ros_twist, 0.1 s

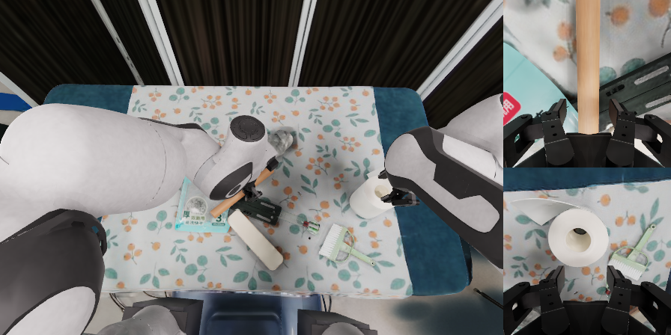R 393 -314 193, -1 13 -99, -100 -2 1, 51. L 403 49 51, -6 7 -100, -71 -71 0, 51. Camera 150 -3 831, 39 3 -92, 8 -100 0

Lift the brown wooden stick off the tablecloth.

right_twist: {linear: {x: 0.089, y: 0.169, z: 0.067}, angular: {x: 1.00, y: 0.01, z: 0.05}}
right_gripper: {position: 0.051}
left_twist: {linear: {x: 0.003, y: 0.001, z: -0.006}, angular: {x: 0.00, y: 0.00, z: 0.00}}
left_gripper: {position: 0.051}
